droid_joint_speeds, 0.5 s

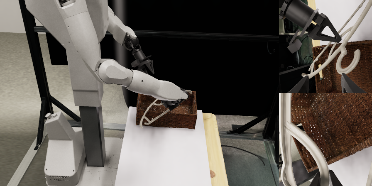R joints -21 -18 37 51 6 -46 78, 463 -83 207, -39 62 -68, 53 -45 -72, 10. L joints 2 37 -55 -114 -47 30 31, 378 -16 368, 53 -46 -71, -75 14 -65, 38. Torso joints -30. Base. Camera 392 -1547 1277, -4 82 -56, 100 5 0

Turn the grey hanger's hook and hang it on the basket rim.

[0.00, 0.00, 0.00, 0.00, -0.01, 0.00, 0.00, 1.00, 0.01, 0.00, -0.02, 0.00, -0.03, -0.01, 0.01, 0.58, 0.000, 0.000, 0.000, 0.000]
